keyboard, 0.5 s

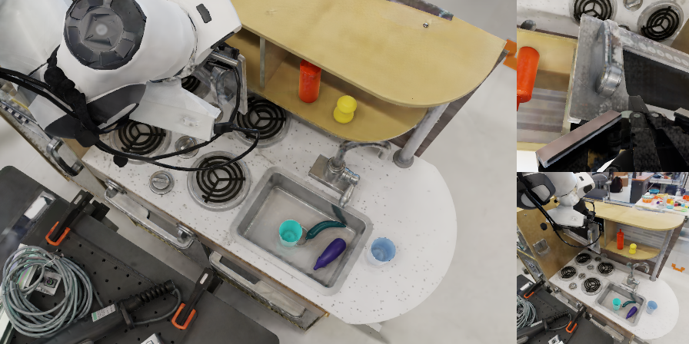R -77 682 442, 15 87 48, -95 0 30, 1. Camera 1078, 0 94 35, 100 0 0

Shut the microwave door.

> d12 w17 i1 e3
